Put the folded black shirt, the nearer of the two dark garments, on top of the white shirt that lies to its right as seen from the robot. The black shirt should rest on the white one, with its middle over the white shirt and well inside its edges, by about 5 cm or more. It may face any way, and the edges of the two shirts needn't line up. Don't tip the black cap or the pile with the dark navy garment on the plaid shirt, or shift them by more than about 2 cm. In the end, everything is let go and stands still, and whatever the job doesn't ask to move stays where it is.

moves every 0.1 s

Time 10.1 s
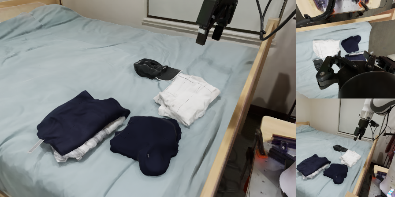C534 R538551388480598498438486423088e642476312

R493509500501493499460
R486517501502486497460
R476528501502481497460
R470536503503478496460
R474532504502482496460
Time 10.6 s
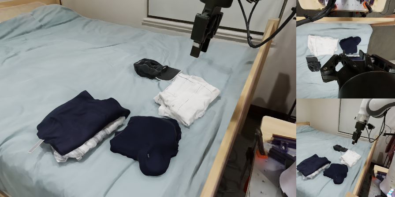C534 R532558387482598497451488414054e638473317

R474534506502482496469
R474535507503481496478
R476529508503483497488
R475531508503482496500
R473533508503481496500
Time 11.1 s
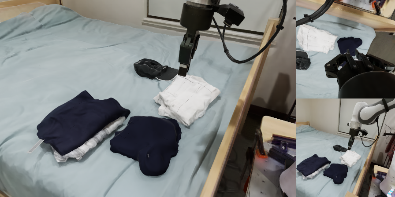C534 R523571387487599496468492405028e626467327

R476529508503483497500
R475533509503482496500
R474535509503481496500
R477531509502483497500
R476534510502482496500
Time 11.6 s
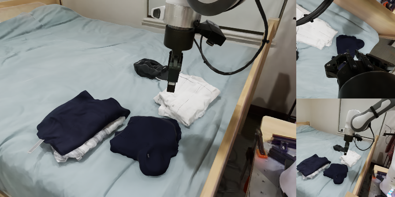C534 R516584387491600496488495401028e612464335

R476537510503481496500
R478533509503483497500
R481534509503483497500
R484532508502484497500
R486528508502485498500
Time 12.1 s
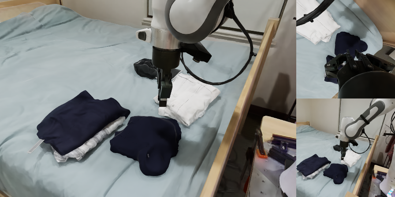C534 R510597388496600497507497400028e598464341

R488524508502487498500
R490516508502490499500
R492512507502491499500
R493510507502491499500
R494509506502491499500
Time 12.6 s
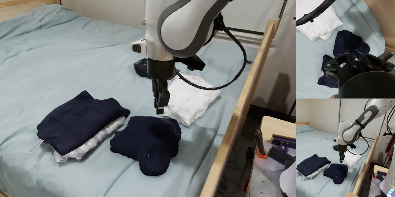C534 R508603388498600498518498402028e590465344

R495509506502491499500
R495509506502491499500
R495509506502491499500
R495508506502491499500
R495505506502493500500
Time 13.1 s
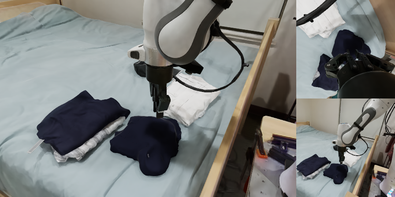C534 R508607388500600498525498403028e586466345

R495502506502495500500
R496500505502497500500
R496498505502497500500
R496498505
R496498505
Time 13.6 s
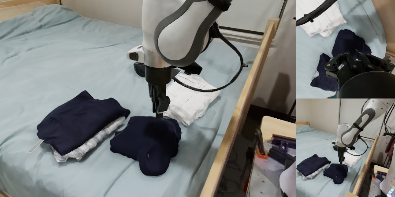C534 R507608389500600499528499404028e585466345

R497499504
R498500503
R500500502
hold
hold
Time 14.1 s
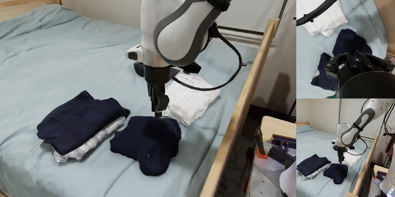C534 R507607390500600500529500404028e585466346

hold
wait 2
R500515499
R500530498
R500529497
R501536496
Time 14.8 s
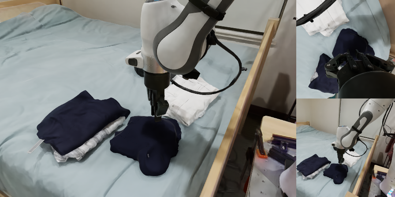C534 R506613390500600501530501405028e580468347

R501538496
R500536495
R500534495
R499526494498502501500
R498519494498502501500
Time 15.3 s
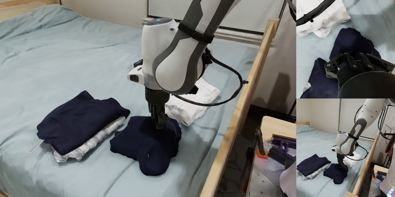C534 R507624390501600502530502405028e571472350

R497510494498502501500
R498507494497502501500
R498507494498502501472
R498507494498501501472
R498507495498501500474
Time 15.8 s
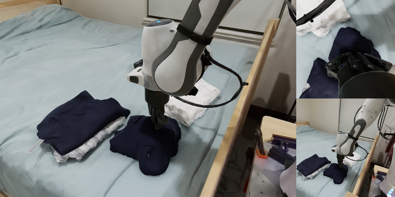C534 R507625390500600501530501405014e570472350

R499507496498502500483
R499507498498502500491
R499506498498502501491
R499506498498502501491
R499506498
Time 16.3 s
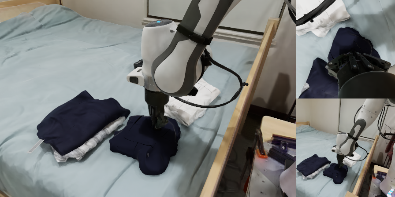C534 R507625389500600501530501405010e571472350

R499506498
R499506498
R499506498
R499498498
R499489498
R499475498
R500461498
R501443498
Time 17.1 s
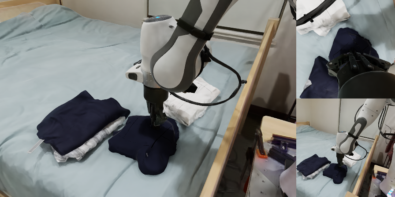C534 R505621390500600501531501405010e574471349

R504430498
R506422498
R508419497499503500491
R512420499499504499491
R514421502500504499491
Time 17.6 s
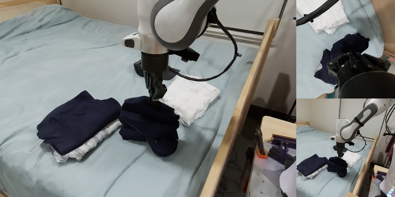C534 R505596391500600500532500405010e591465344

R519430511500504499491
R523439519500504500491
R520459515500504499491
R516476508
R510488501
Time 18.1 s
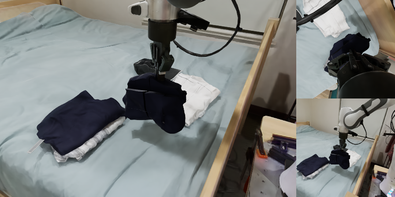C534 R509580396499600500529501404010e603463340

R507493497
R506494497
R505494497
R504494498
R503494499
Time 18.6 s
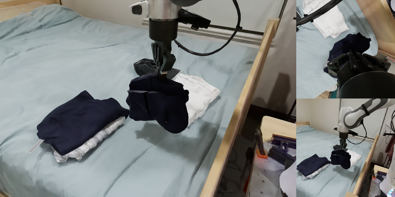C534 R510579396500600500529500404010e603463340

R502495499
R501497499
hold
hold
R500502499
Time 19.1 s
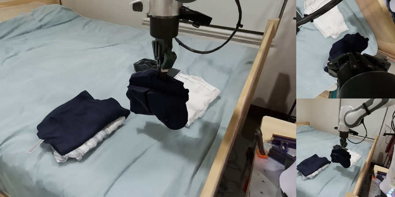C534 R510578395500600500529500404010e604463339

R500502500
R500502500
R500502500
R500502500
R500502500
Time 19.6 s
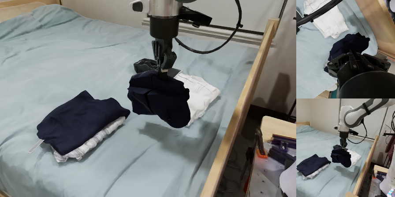C534 R510578395500600500529500404010e604463339

R500502500
R500502500
hold
hold
hold
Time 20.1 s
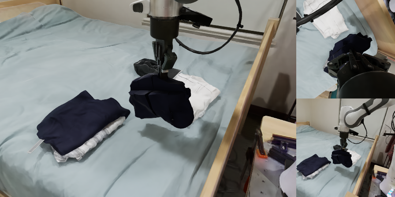C534 R511578395501600500528500404010e604463339

hold
hold
hold
hold
hold
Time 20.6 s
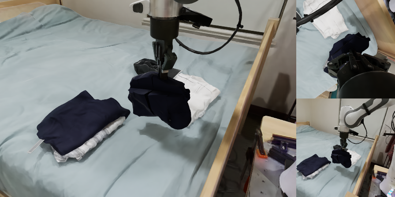C534 R511578395501600500528500404010e604463339

hold
hold
hold
hold
hold
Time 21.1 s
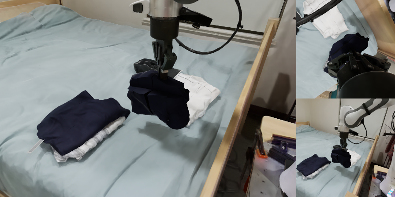C534 R511578395501600500528500404010e604463339

hold
hold
hold
hold
hold
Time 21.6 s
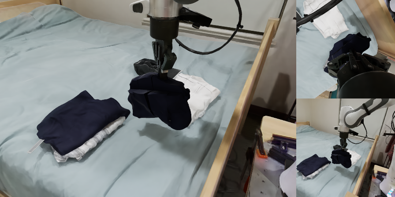C534 R511578395500600500528500404010e604463339

hold
hold
hold
hold
hold
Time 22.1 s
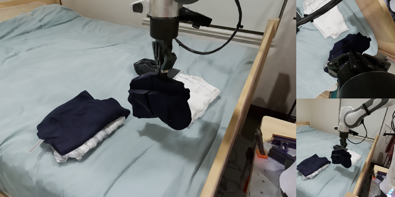C534 R510578395500600500528500404010e604463339

hold
hold
hold
hold
hold
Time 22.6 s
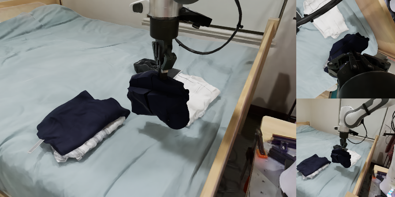C534 R511578395500600500528500404010e604463339

hold
hold
hold
hold
hold
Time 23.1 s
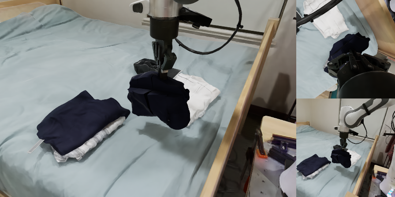C534 R511578395500600500528500404010e604463339

hold
hold
hold
hold
hold
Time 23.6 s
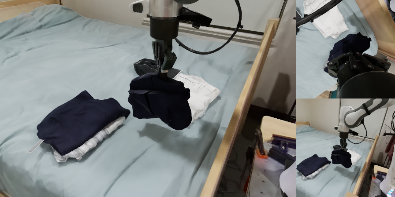C534 R510578395500600500528500404010e604463339

hold
hold
hold
hold
hold
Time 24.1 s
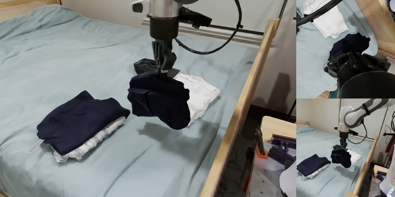C534 R510578395500600500528500404010e604463339

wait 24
R506498512
R511496524
R518496536
R522497542
R519498535
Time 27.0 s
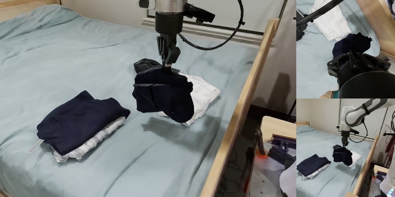C534 R515577405500600501526501404010e604463341

R520503535
R520508535499497499491
R520510535499497499491
R521515538
R521519539
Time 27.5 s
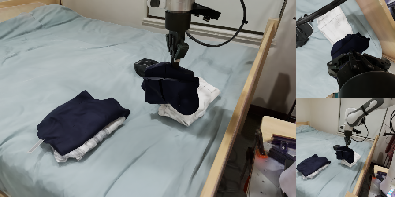C534 R523580417501600499527499404010e602464344

R520522538
R520523539
R521523539
R519522537
R520522537500498503491
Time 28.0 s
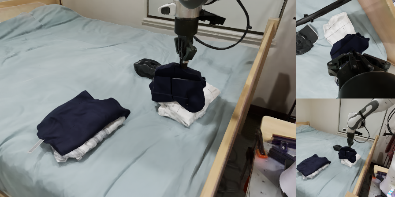C534 R532587431502600501528500404010e597465349

R521522536499498503491
R518519531499499503491
R519521531
R519523532
R513519523
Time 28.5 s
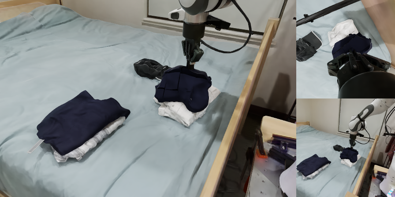C534 R541594442502600500528500404010e591467354

R511524520
R508528516
R505532512
R504533509
R502530506
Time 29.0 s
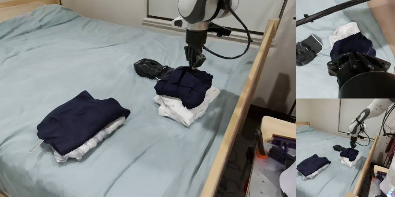C534 R544601447502600500528500404010e586469359

R500528504
R498523501499499502519
R497518500499499502519
R498512498499499502519
R500508497499499501510
